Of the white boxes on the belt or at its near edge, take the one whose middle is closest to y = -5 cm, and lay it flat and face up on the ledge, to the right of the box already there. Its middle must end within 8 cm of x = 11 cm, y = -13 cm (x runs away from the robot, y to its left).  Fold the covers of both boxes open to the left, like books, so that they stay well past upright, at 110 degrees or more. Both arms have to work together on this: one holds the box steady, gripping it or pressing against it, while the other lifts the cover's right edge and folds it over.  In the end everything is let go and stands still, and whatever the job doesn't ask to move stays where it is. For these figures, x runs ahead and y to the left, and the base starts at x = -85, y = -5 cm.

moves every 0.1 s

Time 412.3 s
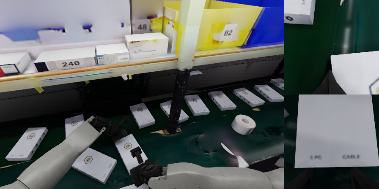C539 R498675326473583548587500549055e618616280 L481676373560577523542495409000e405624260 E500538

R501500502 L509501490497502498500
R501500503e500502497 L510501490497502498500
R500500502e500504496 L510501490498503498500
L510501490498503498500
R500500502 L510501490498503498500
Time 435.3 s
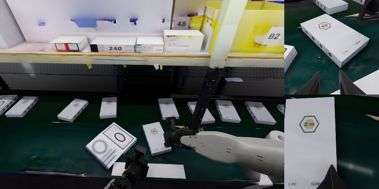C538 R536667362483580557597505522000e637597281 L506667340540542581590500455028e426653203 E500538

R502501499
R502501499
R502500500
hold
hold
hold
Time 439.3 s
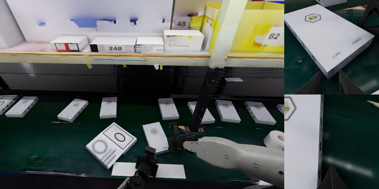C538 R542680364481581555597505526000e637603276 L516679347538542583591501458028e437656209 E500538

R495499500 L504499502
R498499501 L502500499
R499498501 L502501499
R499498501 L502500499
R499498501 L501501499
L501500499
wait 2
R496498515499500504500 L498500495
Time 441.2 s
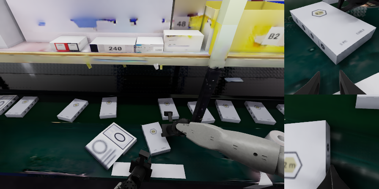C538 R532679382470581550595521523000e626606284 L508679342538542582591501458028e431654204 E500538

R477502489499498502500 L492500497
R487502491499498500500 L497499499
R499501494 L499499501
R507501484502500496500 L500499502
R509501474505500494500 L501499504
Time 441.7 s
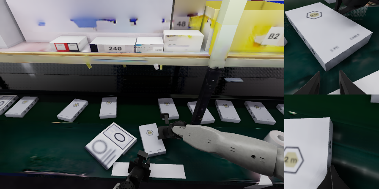C538 R528678377471581551595518525000e625607284 L508679342538542582591501458028e430654204 E500538

R509502471505500494500e515506483 L501499504
R509505480502500496500e510506487 L500498504
R506504484500500497500 L501499503
R504501487501500497500 L501500502
R503498489501500497500 L501500503
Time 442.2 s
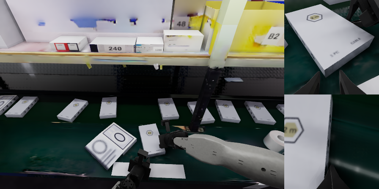C538 R530679368477581554596510526000e629609279 L508679343538542583591501458028e430654205 E500538

R504499490501500497500 L501499502
R504501491 L501499502
R504501491500500498500 L501499502
R504501492500500497500 L501499502
R504501492 L501499502
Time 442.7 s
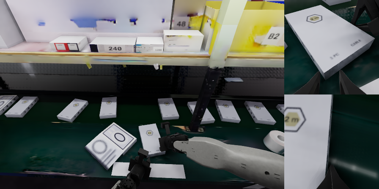C538 R531679364480581555596506526000e630609278 L508679344538542583591501458028e430654205 E500538

R503501494500500498500
R503501496
R502501498
hold
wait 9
R498500494501504500500 L503500500
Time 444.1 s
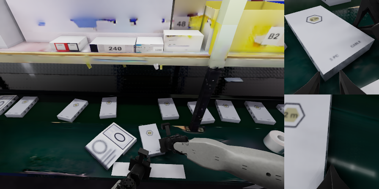C538 R532679363482581556597504525000e631609278 L508678344538541583591501458028e431655206 E500538

R495501489502507501500 L506500501
R491501488501504501500 L505499501
R492501492 L503499500
R492495496
R492491496
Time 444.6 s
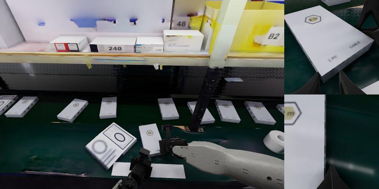C538 R533679361487580559598502518000e631610277 L509679345538542583591500458028e432655206 E500538

R491485497498499504500
R491481497498499506500
R490475498498499509500
R488472497498499510500e509488502
R484469496498499511500e507488503
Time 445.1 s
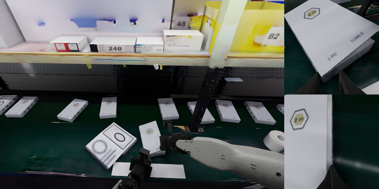C538 R530669360479580556598513518000e633608277 L509679345538542583591501458028e432655206 E500538

R480467496499498511500
R473469495499498511500
R470473493498499511500
R466478493498499509500 L500500499
R461481493498499507500
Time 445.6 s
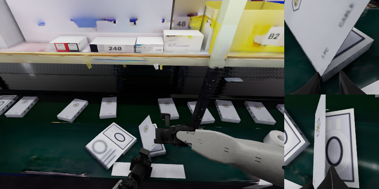C538 R519656358466577554594528518000e632606279 L510679345538542582591501458028e432655206 E500538

R458487498498499506500 L498500500
R457489503499499505500e474501520 L497500500
R472493504500500503500e483496517 L498500500
R474493507500500503500 L498500501
R473495508500500504500 L497500500
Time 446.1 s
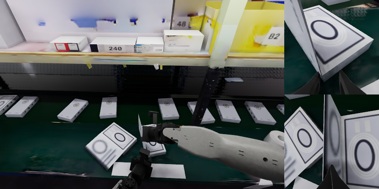C538 R504653359461576552592534518000e623606286 L510679344538542582591500458028e432655206 E500538

R478499506500500503500 L497500500
R477500502 L498500501
R480502502e486495512
R482503503e487493513
R486498502
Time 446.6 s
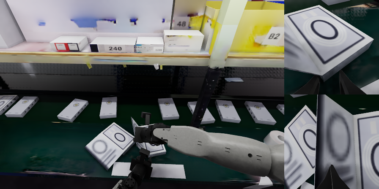C538 R495655359460576551592536518000e617606290 L510679344538542582591500458028e432655206 E500538

R488494505
R490498503
R490502502e493494507
R490502500e494492508
R492500501
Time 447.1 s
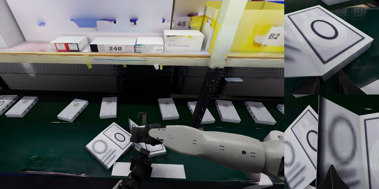C538 R492656360460576552592536518000e614605293 L510679344538542582591500458028e432655206 E500538

R492495504
R491499502
R493500500
R495499500e498496504
R497499500e499495503
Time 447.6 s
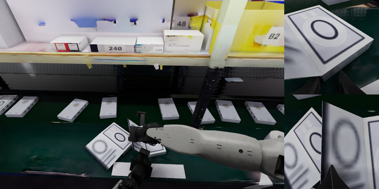C538 R490656360460575552591536518000e612605294 L510679344538542582591500458028e432655206 E500538

R498498501
R498496502
R498497501
R498499500
hold
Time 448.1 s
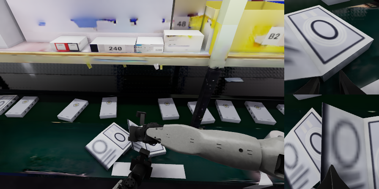C538 R489656360459575552591537518000e612604294 L510679344538542582591500458028e431655206 E500538

hold
hold
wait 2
R511490502 L499497487
R521479505 L497494475
R533477507500500500514 L495488468499500500527
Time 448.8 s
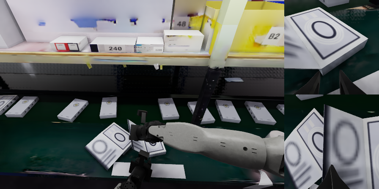C538 R492651360458575551591538519001e615602294 L509676339538541583591500458033e430654202 E500538

R541480511501501500513 L493486469499500501527
R529491506500501499511 L496488481499500501516
R530499503500501499540 L494484485500500500538
R528500499500499500539 L493478486500500500537
R530499500500499500525 L492476484500500500523
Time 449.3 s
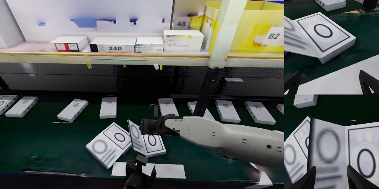C538 R505646363457574552590539519048e626597290 L506667330538541583591501458088e425651194 E500538

R526502503499501498506 L497489489499501500505
R520502502500501499540 L499498495
R515500501500500500539 L499502498
R516500500500500500525 L500502499
R518500502500500499506
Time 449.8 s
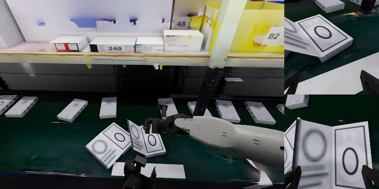C538 R514647364458574552591538518088e632595286 L506665328538541583591500458090e424651193 E500538

R515500501
R511500500
R509500499
R510500500
R511500501
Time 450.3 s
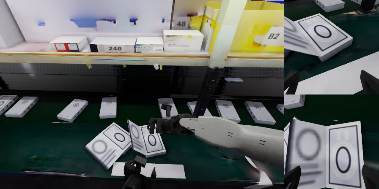C538 R519647364458575552591538518089e635594284 L506665328538541583591500458090e424650193 E500538

R509500501
R505500500
R502500499
hold
hold
hold
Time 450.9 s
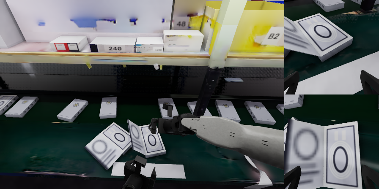C538 R520647364459575552591538518089e636594283 L506665328538541583591500458090e424650193 E500538

hold
hold
hold
hold
hold
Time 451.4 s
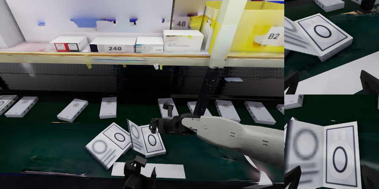C538 R521647364459575552591538518089e636594283 L506665328538541583591500458090e424650193 E500538

hold
hold
hold
hold
hold
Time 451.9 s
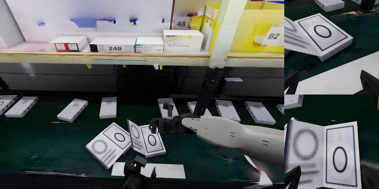C538 R521647364459575552591538518089e637594283 L506665328538541583591500458090e424650193 E500538

hold
hold
hold
hold
hold
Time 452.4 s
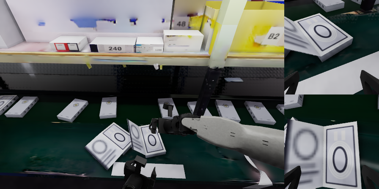C538 R521647364459575552591538518089e637594283 L506665328538541583591500458090e424650193 E500538

done
